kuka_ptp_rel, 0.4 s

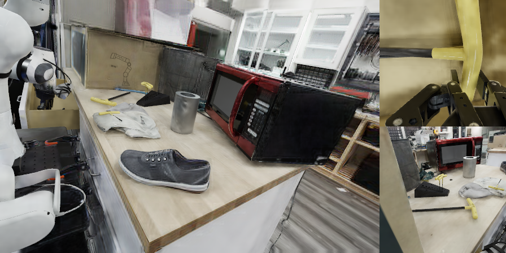R joints 62 33 10 -143 6 185 -97, 137 461 -133, -2 18 -98, -35 -92 -17, 29. Camera 127 -662 311, 61 70 -37, 78 -59 19

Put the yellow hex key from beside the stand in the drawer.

PTP_REL {A1 -3.71, A2 -12.08, A3 3.41, A4 -5.41, A5 0.14, A6 -6.76, A7 0.45}
GRIP(29.2)
